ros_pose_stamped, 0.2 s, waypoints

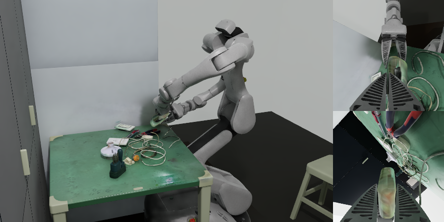R 347 -114 136, 87 49 -2, -36 61 -71, 49. L 377 -72 187, -8 -77 -63, -37 61 -70, 2. Camera 955 1693 877, -32 -88 -34, -94 34 0
right_pose: {position: {x: 0.3470, y: -0.1141, z: 0.1359}, orientation: {x: -0.432, y: 0.567, z: -0.093, w: 0.695}}
right_gripper: {position: 0.0487}
left_pose: {position: {x: 0.3773, y: -0.0716, z: 0.1869}, orientation: {x: 0.154, y: -0.890, z: 0.414, w: 0.114}}
left_gripper: {position: 0.0025}

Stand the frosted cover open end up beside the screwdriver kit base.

right_pose: {position: {x: 0.3467, y: -0.1135, z: 0.1349}, orientation: {x: -0.433, y: 0.567, z: -0.093, w: 0.695}}
right_gripper: {position: 0.0389}
left_pose: {position: {x: 0.3783, y: -0.0727, z: 0.1884}, orientation: {x: 0.154, y: -0.890, z: 0.415, w: 0.114}}
left_gripper: {position: 0.0000}
